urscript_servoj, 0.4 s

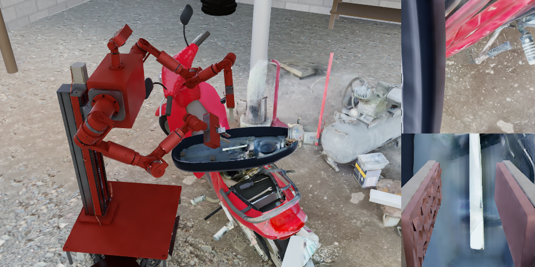R joints 141 -108 -122 -67 13 69 46, 509 81 788, 60 46 -65, 12 -86 -50, 26. L joints -143 -88 -80 76 -11 -121 -16, 519 267 816, 12 -1 -99, -8 100 -2, 85. Camera 548 -1556 1937, -9 82 -56, 99 11 0
servoj([2.4667, -1.8931, -2.1336, -1.1626, 0.2219, 1.1983, 0.7989]) # right
rq_move(184) # right
servoj([-2.4882, -1.5407, -1.3879, 1.3275, -0.1857, -2.1047, -0.2734]) # left
rq_move(25) # left

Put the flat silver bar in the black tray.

servoj([2.5160, -1.8936, -2.1856, -1.0427, 0.2718, 1.1318, 0.8191]) # right
rq_move(185) # right
rq_move(24) # left
